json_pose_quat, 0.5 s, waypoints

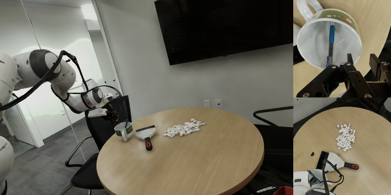R 717 315 117, 31 0 -95, -15 99 -5, 34. Camera -2 -503 514, 79 56 -26, 51 -83 -24
{"arm": {"position": [0.717, 0.315, 0.117], "rotation": [0.158, -0.076, 0.984, -0.013], "gripper": 0.034}}

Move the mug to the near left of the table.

{"arm": {"position": [0.717, 0.314, 0.068], "rotation": [0.152, -0.079, 0.985, -0.013]}}
